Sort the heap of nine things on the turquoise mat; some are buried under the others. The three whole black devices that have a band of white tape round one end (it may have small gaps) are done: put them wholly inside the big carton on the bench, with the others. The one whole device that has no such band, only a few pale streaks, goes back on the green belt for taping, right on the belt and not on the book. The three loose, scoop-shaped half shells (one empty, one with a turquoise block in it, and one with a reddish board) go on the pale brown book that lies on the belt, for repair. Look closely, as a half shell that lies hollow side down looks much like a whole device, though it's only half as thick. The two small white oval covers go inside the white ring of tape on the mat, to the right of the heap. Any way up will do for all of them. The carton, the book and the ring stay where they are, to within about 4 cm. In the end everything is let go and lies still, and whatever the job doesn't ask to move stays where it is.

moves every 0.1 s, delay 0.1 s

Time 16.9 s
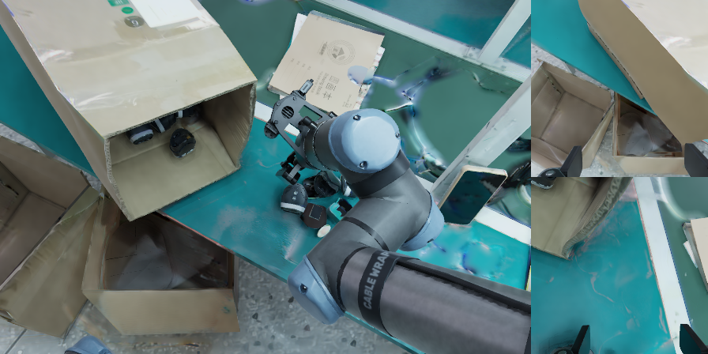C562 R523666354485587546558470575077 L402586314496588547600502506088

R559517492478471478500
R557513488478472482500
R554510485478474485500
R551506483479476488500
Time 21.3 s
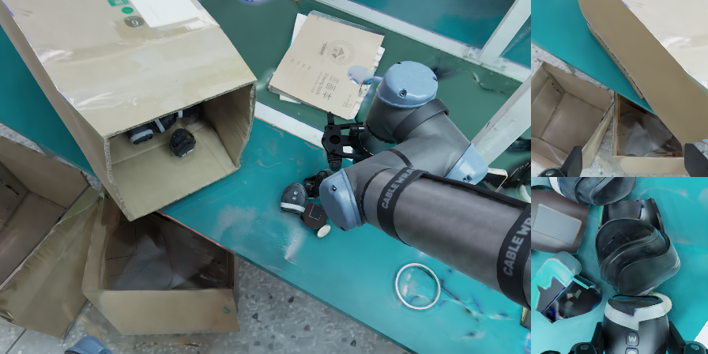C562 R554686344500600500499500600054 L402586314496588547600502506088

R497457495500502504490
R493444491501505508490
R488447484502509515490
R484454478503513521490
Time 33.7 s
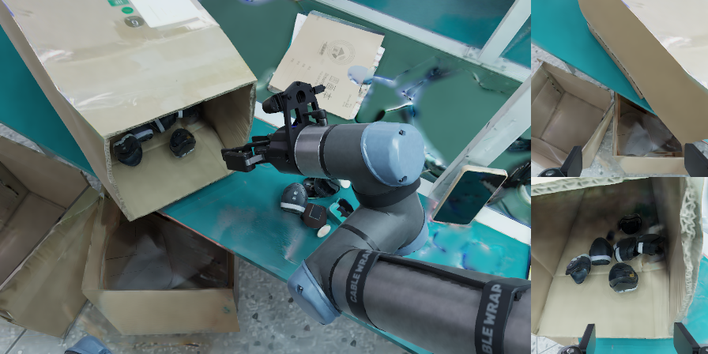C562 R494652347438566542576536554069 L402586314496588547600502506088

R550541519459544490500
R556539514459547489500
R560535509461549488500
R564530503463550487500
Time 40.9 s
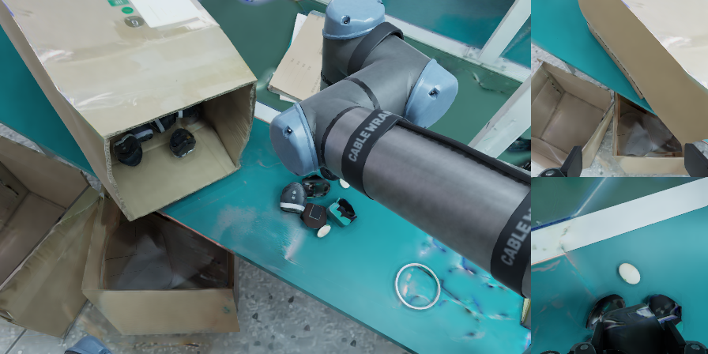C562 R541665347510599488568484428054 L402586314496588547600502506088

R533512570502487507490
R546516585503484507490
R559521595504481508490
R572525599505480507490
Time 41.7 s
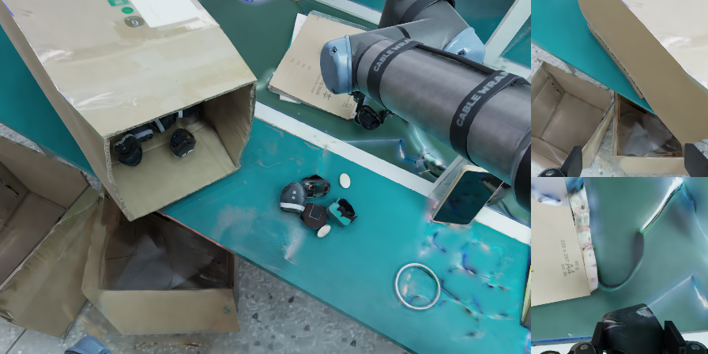C562 R565674383502600495585496447054 L402586314496588547600502506088

R563521551504488503490
R553518540504490502490
R537512527502493501490
R523507517502496501490
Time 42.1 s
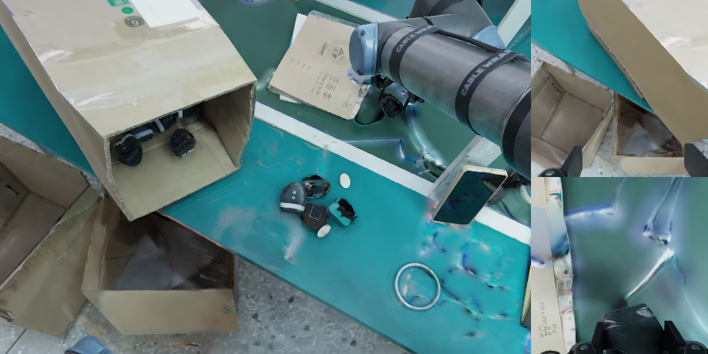C562 R581680395500600499590499456054 L402586314496588547600502506088

R512503509
R506501505
R503500503
R501500502
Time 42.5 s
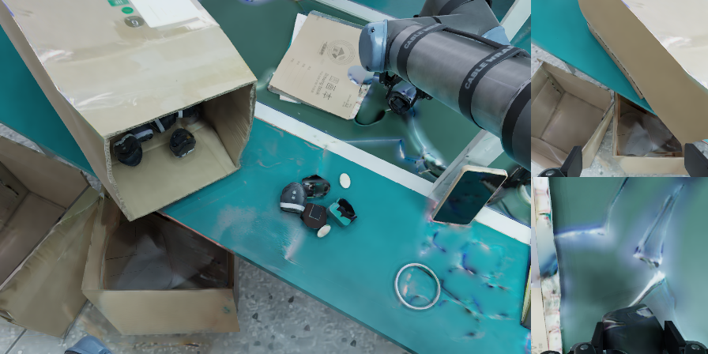C562 R584681397500600500591500458054 L402586314496588547600502506088

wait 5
R500502500
R500505500
R500508500
R500511499
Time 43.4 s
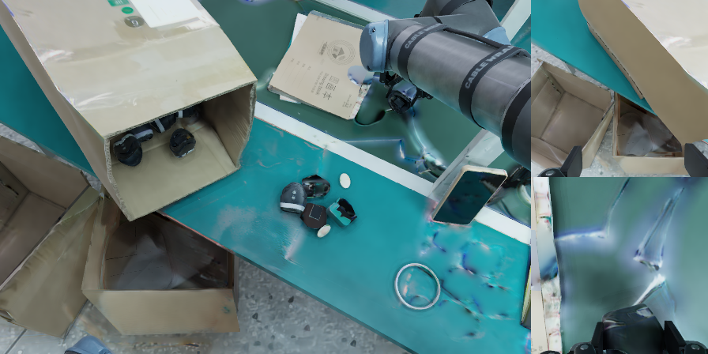C562 R584681398500600501591501458054 L402586314496588547600502506088

R500511499
R500511499
R500508499499500500514
R500505499499500500514
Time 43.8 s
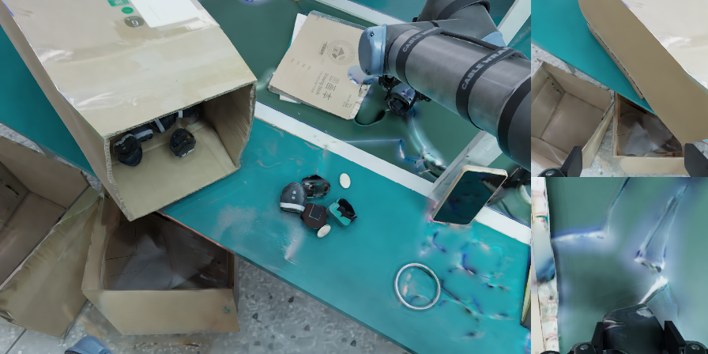C562 R584683398500600501591501458054 L402586314496588547600502506088

R500503499499500500514
R500502499500500500514
R500501499500500500513
hold
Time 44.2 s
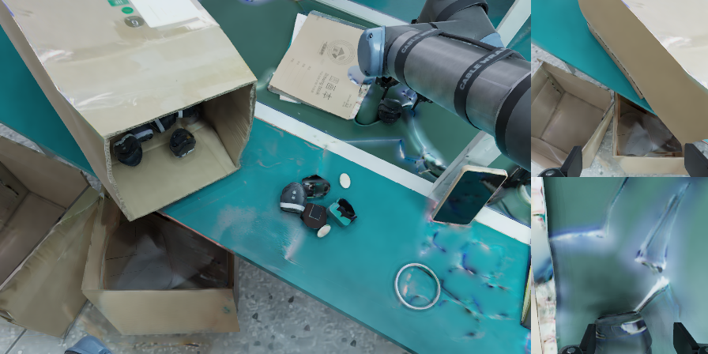C562 R584684398500600500591500458068 L402586314496588547600502506088

R500490499
R500479499
R500468499500500500472
R500459501500500500472
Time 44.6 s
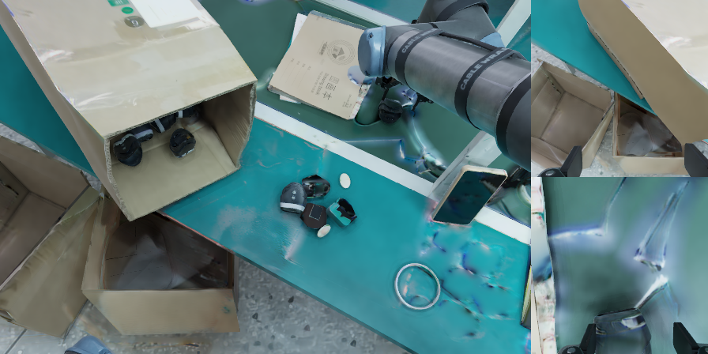C562 R584683397500600500591500458068 L402586314496588547600502506088

R500466501500500500472
R500475501
R500484501501500500484
R500490501
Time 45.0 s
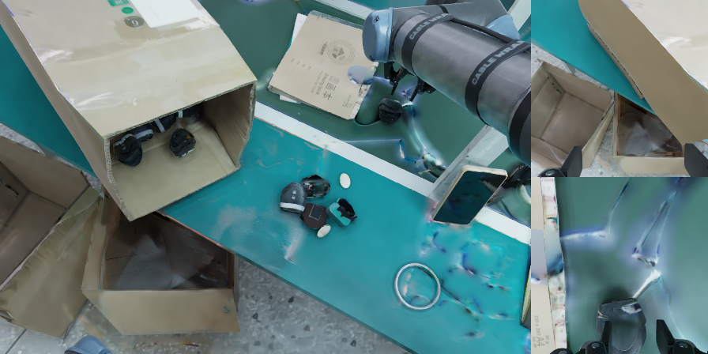C562 R584675397500600499591500458041 L402586314496588547600502506088

R500494501
R500498500
hold
R500502500
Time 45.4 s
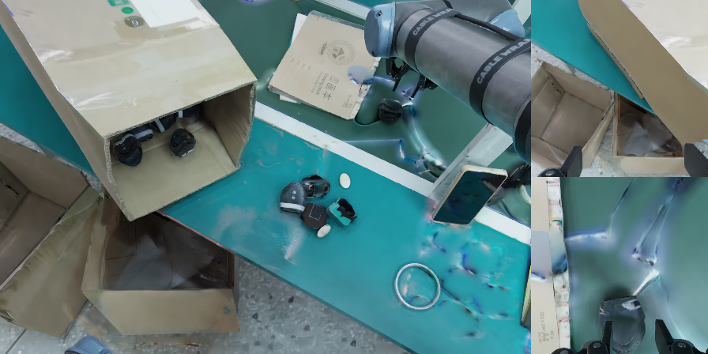C562 R584673398500600500591500458040 L402586314496588547600502506088

R500503500
R500503500
R500503500
R500503499
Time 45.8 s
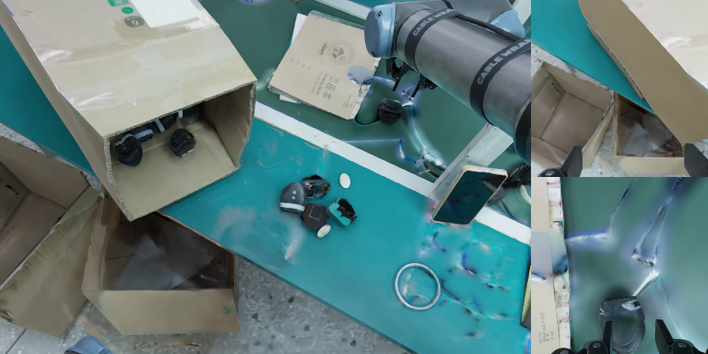C562 R585673398500600501591501458040 L402586314496588547600502506088

R500502499
R500502499
hold
hold
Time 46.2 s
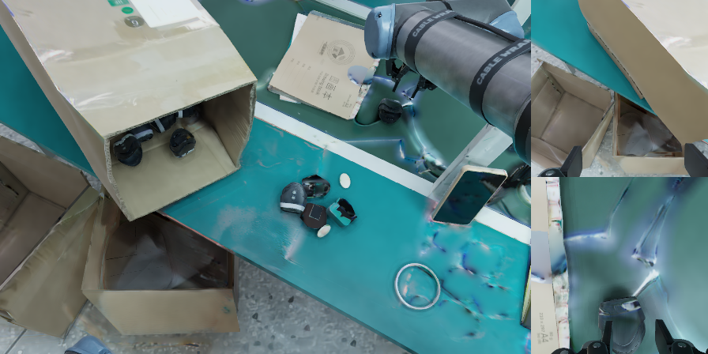C562 R585673398500600501591500458040 L402586314496588547600502506088

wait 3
R493498495500498500500
R475496479500494500500
R451494455500488500500
R429491428500482500500
R416492402500476500500
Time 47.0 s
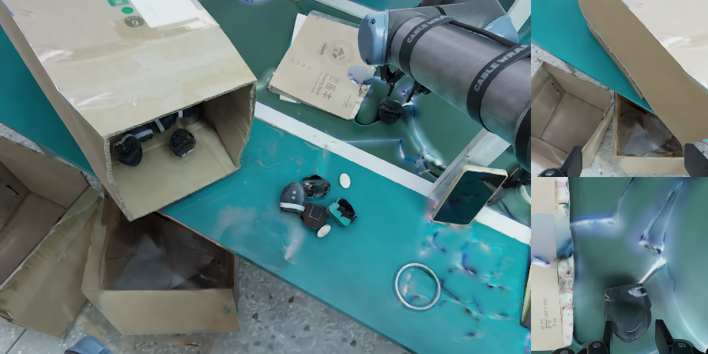C562 R579673393500600500592500462040 L402586314496588547600502506088

R433494417500480500500
R436497405501478500500
R445501402501478500500
R452503402501479500500
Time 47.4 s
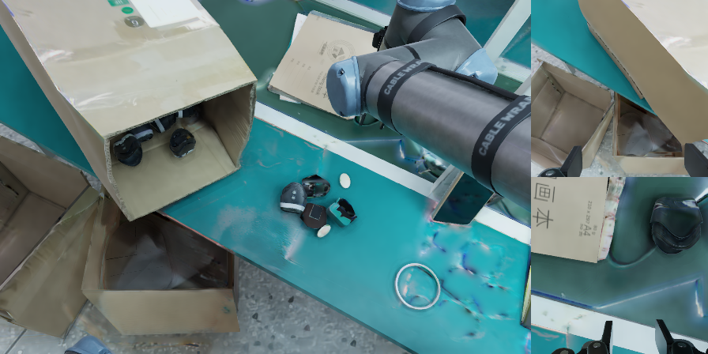C562 R561672372500600499598500479040 L402586314496588547600502506088

R464504417501482500500
R477503442500488500500
R487502465500493500500
R493501482500496500500
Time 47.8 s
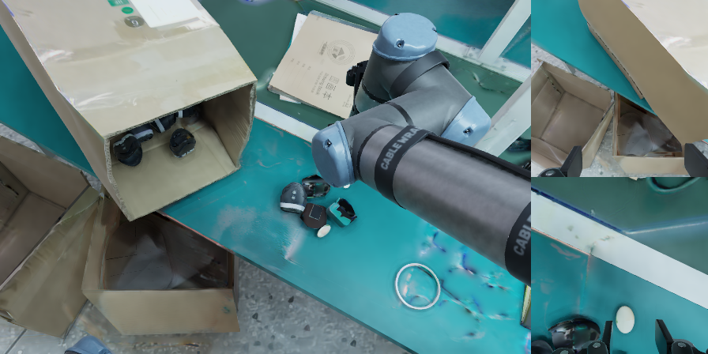C562 R551673352500600500600500494040 L402586314496588547600502506088

R497500491
R498499496
R499499499
hold
